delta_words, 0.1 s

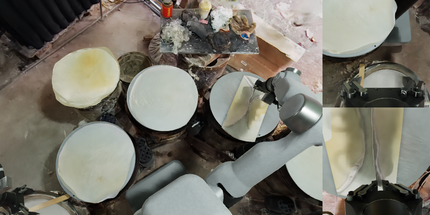R 506 1037 484, 1 93 37, -87 -17 46, 9. L -516 960 -79, 28 94 -18, 46 -29 -84, 88. Camera 1899, 0 94 34, 100 0 0

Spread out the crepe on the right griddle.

R left 18 up 42 away 17 tipaway 3 cw 1 tipleft 6 close 9 L right 0 tipaway 0 close 1
